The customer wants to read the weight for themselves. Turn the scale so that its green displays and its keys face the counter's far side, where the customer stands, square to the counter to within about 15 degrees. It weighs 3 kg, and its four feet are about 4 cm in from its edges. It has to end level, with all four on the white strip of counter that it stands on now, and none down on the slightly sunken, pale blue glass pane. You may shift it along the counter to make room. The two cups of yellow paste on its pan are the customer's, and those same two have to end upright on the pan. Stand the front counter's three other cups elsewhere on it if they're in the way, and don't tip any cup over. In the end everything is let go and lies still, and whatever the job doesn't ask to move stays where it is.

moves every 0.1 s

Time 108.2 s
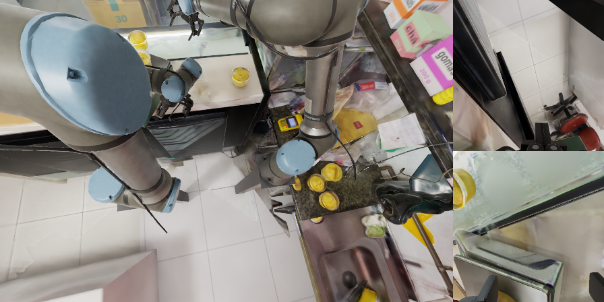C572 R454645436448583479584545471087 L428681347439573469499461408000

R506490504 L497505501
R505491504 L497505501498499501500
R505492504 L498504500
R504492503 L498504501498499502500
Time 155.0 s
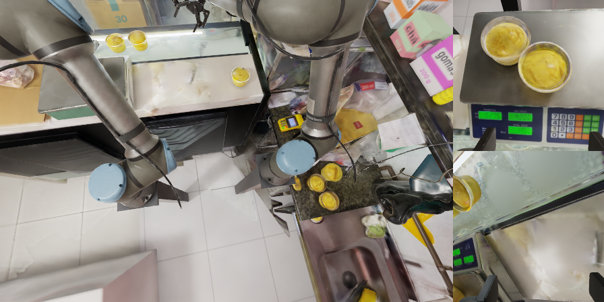C572 R460638440448583479584546471087 L348620414509591460402500478087

hold
hold
hold
hold
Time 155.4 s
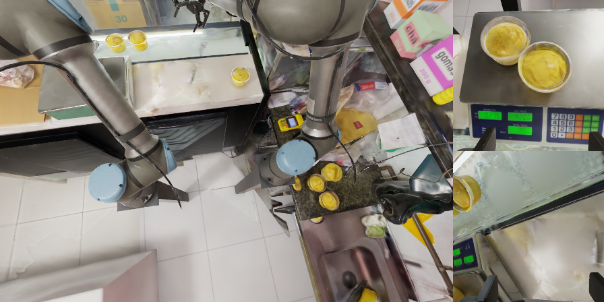C572 R460638440448583479584546471087 L348620414509591461402500478087

hold
hold
hold
hold
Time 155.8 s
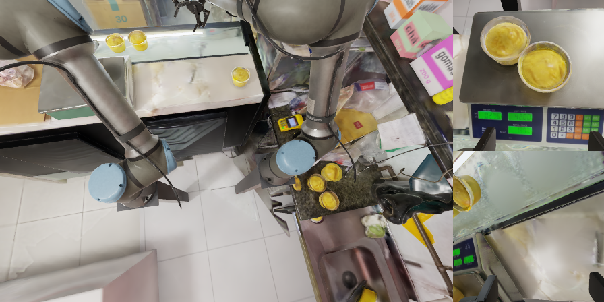C572 R460638440448583479584546471087 L348620414509591460402500478087

hold
hold
hold
hold
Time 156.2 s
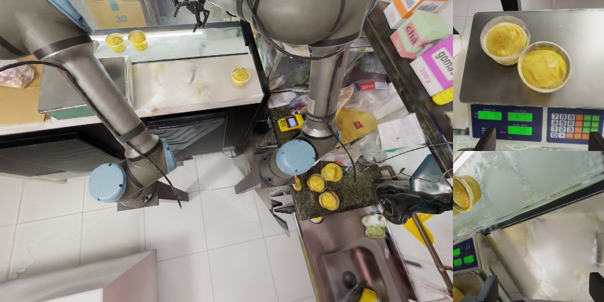C572 R460638440448583479584546471087 L348620414509591460402500478087

done
